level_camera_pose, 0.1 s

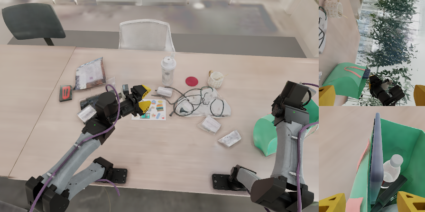R 550 613 379, 71 55 43, 57 -10 -81, 43. L -50 585 410, 80 12 60, 3 -99 16, 69. Camera 912, 0 85 53, 100 0 0
R638653345571555543557490419043 L487646353580512560503401516069

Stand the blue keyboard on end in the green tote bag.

R630641344567552554565496424049 L487646353580512560503401516070
